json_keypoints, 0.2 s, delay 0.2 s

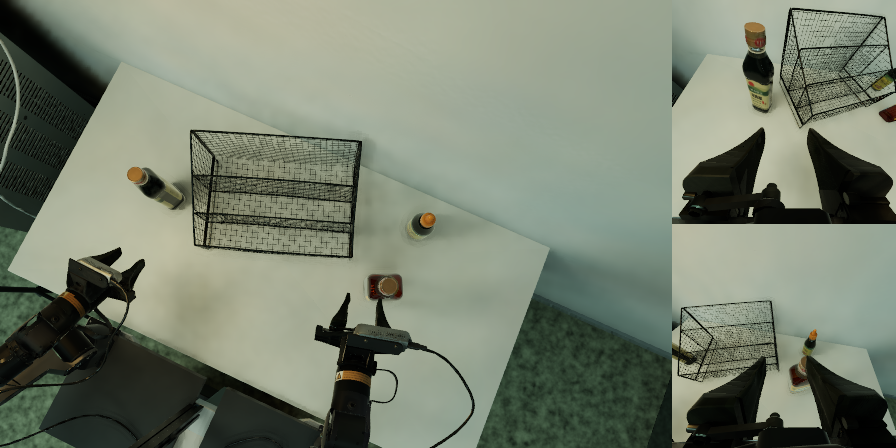R 326 -218 351, 81 21 -55, 24 -97 -2, 50. L 212 249 209, 77 -10 -63, -2 -99 14, 50. Camera 316 -172 1250, 13 6 -99, 41 -91 0
{"right": {"points": [229.0, -243.2, 416.6, 317.9, -184.1, 351.7, 334.7, -251.6, 350.6]}, "left": {"points": [120.1, 260.9, 285.1, 211.6, 214.2, 213.9, 212.7, 283.4, 204.2]}}

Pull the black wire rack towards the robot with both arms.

{"right": {"points": [307.9, -213.7, 420.4, 384.7, -153.9, 342.1, 404.9, -220.7, 341.9]}, "left": {"points": [153.8, 236.5, 296.0, 240.8, 197.5, 215.2, 234.5, 266.3, 205.3]}}
